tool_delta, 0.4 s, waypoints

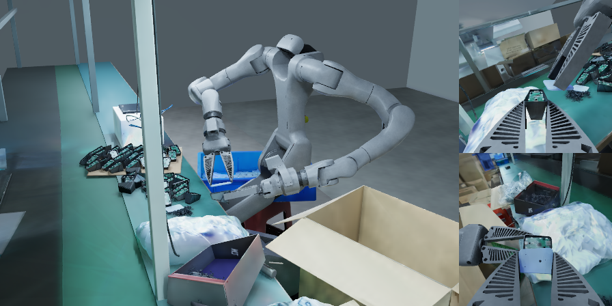R -31 649 1510, 12 64 -76, -99 17 -1, 64. L -3 682 1451, -97 24 -3, 5 33 94, 39. Camera 818, 0 34 94, 100 0 0

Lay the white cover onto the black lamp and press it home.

R534502523500500499490 L501500500500500500461
